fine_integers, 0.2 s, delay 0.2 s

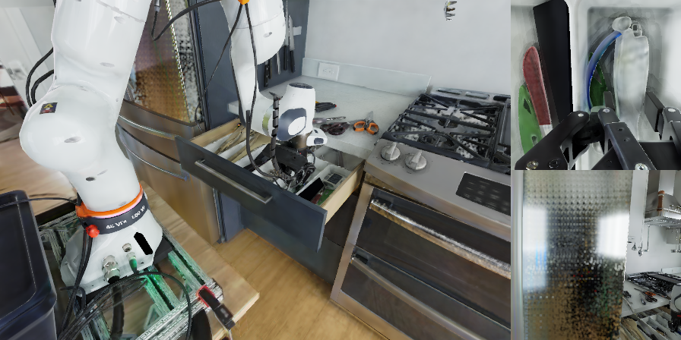R 502 -104 -125, 1 0 -100, -9 100 0, 35. Camera -57 -517 426, 55 60 -58, 73 -69 -2
50219,-10428,-12549,-1364,31333,-41,3501

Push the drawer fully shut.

48405,-9747,-4497,-1373,31409,35,3565
